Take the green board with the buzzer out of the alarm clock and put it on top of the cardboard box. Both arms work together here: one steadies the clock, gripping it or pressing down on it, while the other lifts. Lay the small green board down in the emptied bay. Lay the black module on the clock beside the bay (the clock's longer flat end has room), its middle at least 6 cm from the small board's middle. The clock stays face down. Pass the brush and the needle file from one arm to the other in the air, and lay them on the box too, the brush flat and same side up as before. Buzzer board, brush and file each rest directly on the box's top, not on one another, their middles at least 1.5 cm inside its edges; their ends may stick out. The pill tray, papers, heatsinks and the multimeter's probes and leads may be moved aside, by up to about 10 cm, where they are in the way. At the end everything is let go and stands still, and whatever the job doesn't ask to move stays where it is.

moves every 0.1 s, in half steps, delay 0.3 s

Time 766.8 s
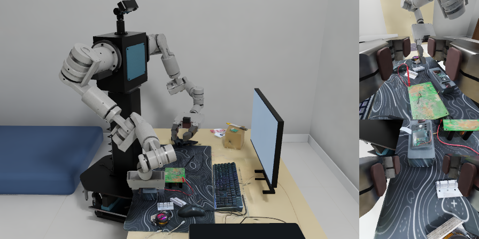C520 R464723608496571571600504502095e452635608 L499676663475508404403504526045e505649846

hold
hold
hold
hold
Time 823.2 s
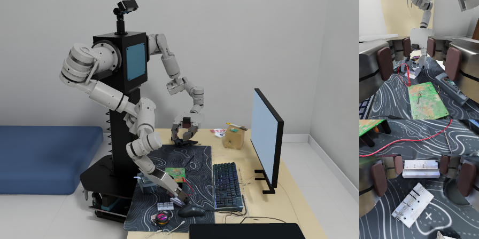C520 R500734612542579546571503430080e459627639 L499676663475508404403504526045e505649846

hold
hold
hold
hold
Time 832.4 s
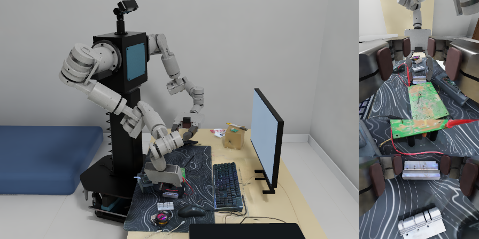C520 R489734628513579560597503475076e456631638 L499676663475508404403504526046e505649846

hold
hold
hold
hold
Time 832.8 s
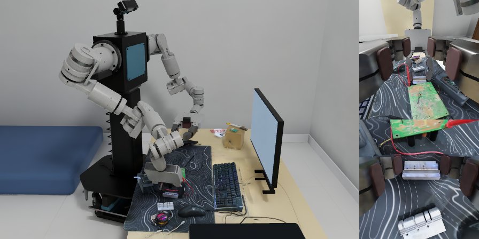C520 R489734628513579560597503475076e456631638 L499676663475508404403504526045e505649846

hold
hold
hold
hold
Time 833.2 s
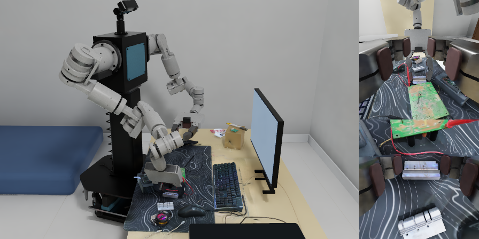C520 R489734628513579560597503475076e456631638 L499676663475508404403504526046e505649846

hold
hold
hold
hold
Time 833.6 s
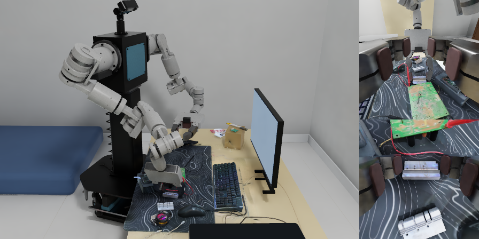C520 R489734628513579560597503475076e456631638 L499676663475508404403504526045e505649846

hold
hold
hold
hold
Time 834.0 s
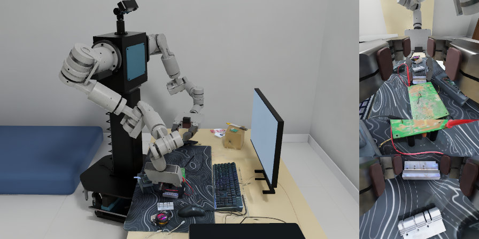C520 R489734628513579560597503475076e456631638 L499676663475508404403504526045e505649846

hold
hold
hold
hold
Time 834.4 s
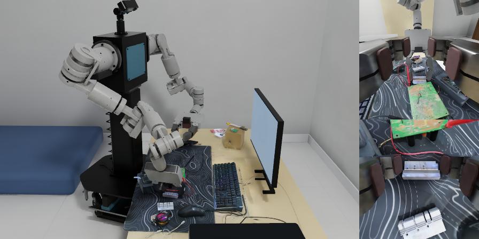C520 R489734628513579560597503475076e456631638 L499676663475508404403504526045e505649846

hold
hold
hold
hold
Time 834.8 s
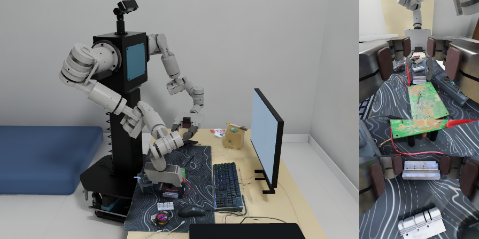C520 R489734628513579560597503475076e456631638 L499676663475508404403504526045e505649846

hold
hold
hold
hold
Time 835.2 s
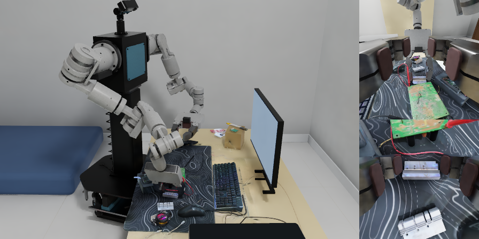C520 R489734628513579560597503475076e456631638 L499676663475508404403504526046e505649846

hold
hold
hold
hold
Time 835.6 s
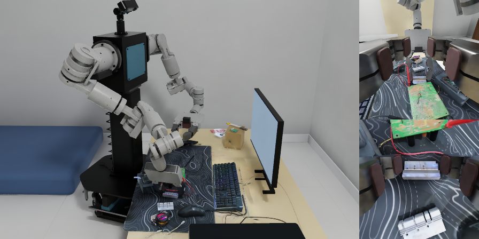C520 R489734628513579560597503475076e456631638 L499676663475508404403504526045e505649846

hold
hold
hold
hold
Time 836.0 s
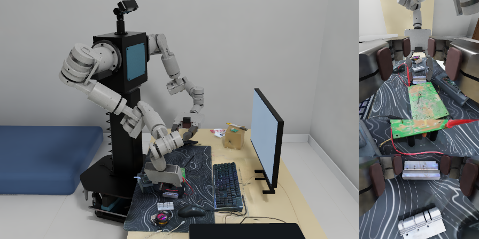C520 R489734628513579560597503475076e456631638 L499676663475508404403504526046e505649846

hold
hold
hold
hold
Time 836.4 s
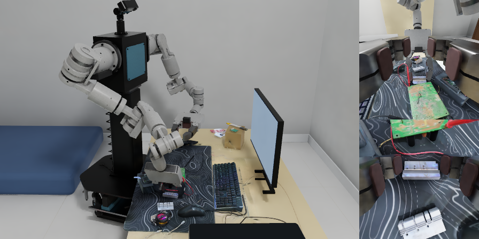C520 R489734628513579560597503475076e456631638 L499676663475508404403504526045e505649846

hold
R499498498500500500508
R499498498502500499508
R499498498500500500510
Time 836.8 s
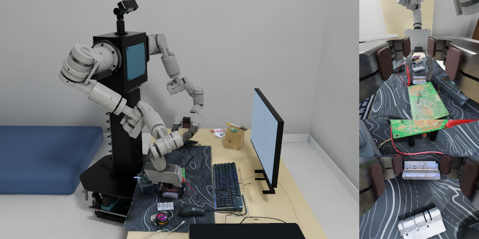C520 R489734628513579560597503475076e456631638 L499676663475508404403504526046e505649846

R499500498500500500507
R499496498
R499492496
R498484488e497508491
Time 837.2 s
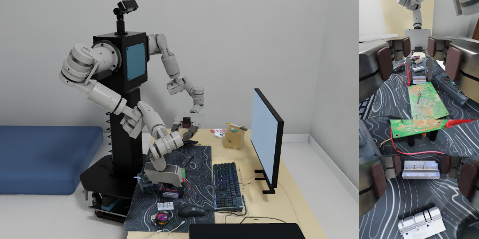C520 R490734628514579560597503475089e456631638 L499676663475508404403504526045e505649846

R498478482e497506486
R494470470
R494462466498500501500
R503464448488500502484
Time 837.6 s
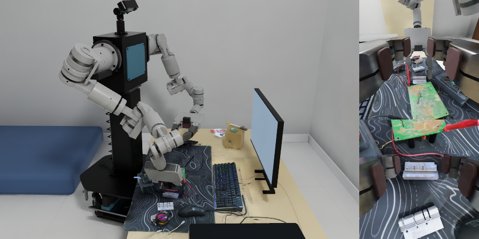C520 R489732627513578560597503475091e457631637 L499676663475508404403504526045e505649846

R511466435478500503484
R524472428470498506485
R534476427465496508482e498498526
R550488442462496507494e490508537
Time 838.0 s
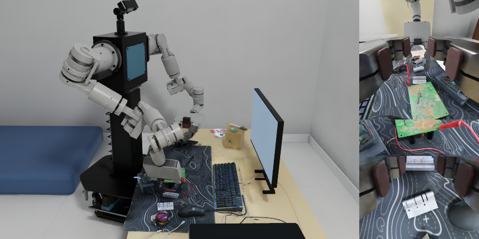C520 R489725618512582556597503475073e458630635 L499676663475508404403504526045e505649846

R561502455460494508488
R567508474463494509496
R569510484465492510491
R563516499471490514507e496506508
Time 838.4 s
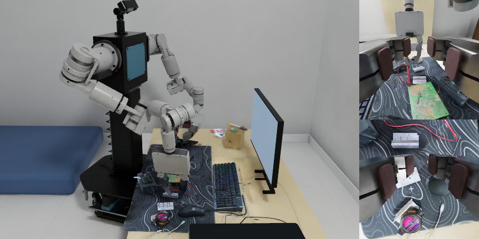C520 R497722604507594532597502475042e458628641 L499676663475508404403504526045e505649846

R557518512475490519500e504502488
R539518508479492518506
R529512509486494513500
R515506505494498506500
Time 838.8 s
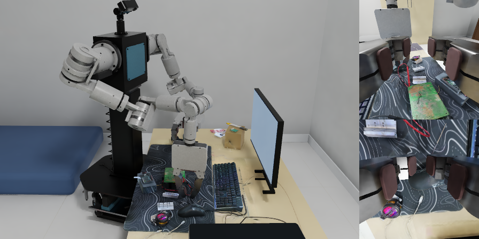C520 R511725602497600509598505479032e458627647 L499676663475508404403504526045e505649846

R503500501e500504489
Re499508490
R496500495
hold
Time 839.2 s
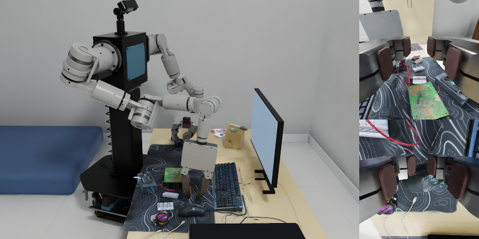C520 R516727604489599500598511482034e460625645 L499676663475508404403504526045e505649846

hold
hold
hold
hold
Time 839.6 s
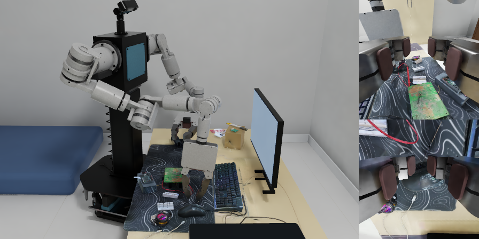C520 R517727603489599500598511482034e460626644 L499676663475508404403504526046e505649846

hold
hold
hold
hold
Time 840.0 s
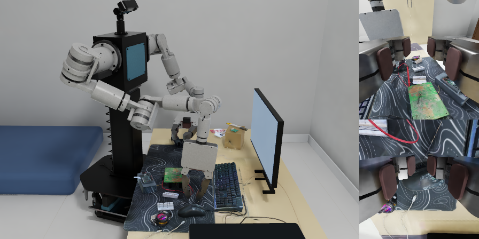C520 R516727603489599500598511482034e460626644 L499676663475508404403504526045e505649846

hold
hold
hold
hold
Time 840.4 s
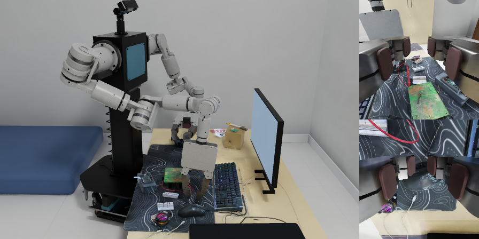C520 R516727603489599500598511482034e460626644 L499676663475508404403504526046e505649846

hold
hold
hold
hold
